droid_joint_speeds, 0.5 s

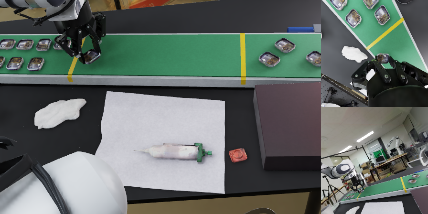R joints 43 32 -33 -114 26 139 126, 596 120 94, 0 -1 -100, 75 -66 0, 46. Camera -123 -204 748, 63 14 -76, 9 -99 -11

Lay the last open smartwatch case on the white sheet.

[0.04, -0.32, -0.02, -0.51, -0.12, 0.26, -0.32, 0.93]
